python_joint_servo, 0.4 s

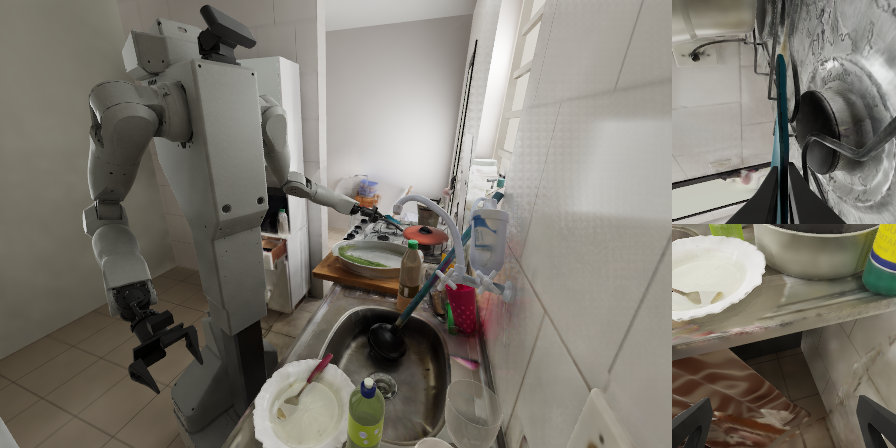R joints 44 -7 -12 118 -8 -13 12, 334 -319 92, 88 7 -47, 8 -100 0, 89. L joints -31 30 54 -49 -53 -24 -10, 87 975 60, 65 68 -33, -22 -24 -95, 6. Torso joints -57. Base. Head 24 58. Camera 882 -437 601, -61 72 -34, 76 65 0
right.servo_j([0.776, -0.120, -0.214, 2.062, -0.136, -0.223, 0.209])
right.gripper.move(0.089)
left.servo_j([-0.546, 0.530, 0.934, -0.860, -0.925, -0.419, -0.182])
left.gripper.move(0.006)
torso.move(-0.057)
base.move(0.000, 0.000, 0.000)
head.move(0.418, 1.020)

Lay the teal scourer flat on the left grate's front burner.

left.servo_j([-0.542, 0.532, 0.931, -0.867, -0.930, -0.412, -0.179])
left.gripper.move(0.000)
base.move(0.000, 0.000, -0.001)
head.move(0.417, 1.021)
